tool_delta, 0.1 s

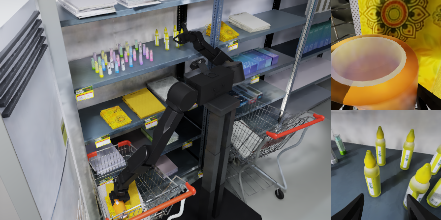R 81 725 1942, -71 30 64, 67 -1 75, 55. L -296 1510 1174, -22 97 -4, 89 22 41, 71. Camera 1214, 0 56 83, 100 0 0

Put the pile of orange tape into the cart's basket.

R500501500500500500501 L489499500500498500461
